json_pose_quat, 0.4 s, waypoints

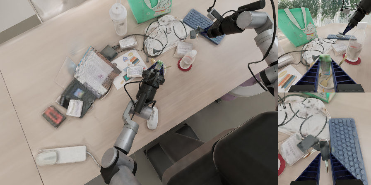R 490 -482 76, 54 18 -82, 31 -95 0, 25. L 449 -143 103, 56 -82 -14, -83 -56 -3, 32. Camera 248 114 928, 15 -10 -98, -53 -85 0
{"right": {"position": [0.490, -0.482, 0.076], "rotation": [0.047, -0.942, -0.149, -0.296], "gripper": 0.025}, "left": {"position": [0.449, -0.143, 0.103], "rotation": [0.299, 0.662, -0.363, 0.584], "gripper": 0.032}}

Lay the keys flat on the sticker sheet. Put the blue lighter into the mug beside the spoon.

{"right": {"rotation": [0.047, -0.942, -0.148, -0.297], "gripper": 0.017}, "left": {"position": [0.451, -0.143, 0.091], "rotation": [0.296, 0.662, -0.366, 0.584], "gripper": 0.048}}
